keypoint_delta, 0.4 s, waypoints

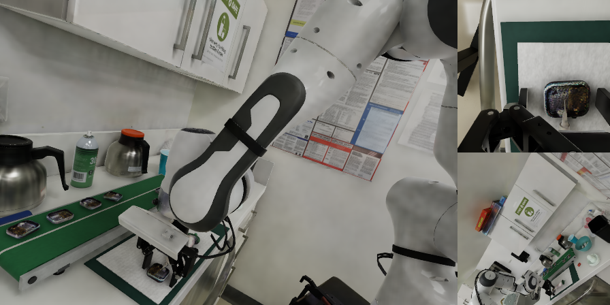R -38 423 430, 0 100 -1, -92 1 39, 74. Camera 432, 7 23 97, 96 -29 0

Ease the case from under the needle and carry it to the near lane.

R495494501458500521544500483
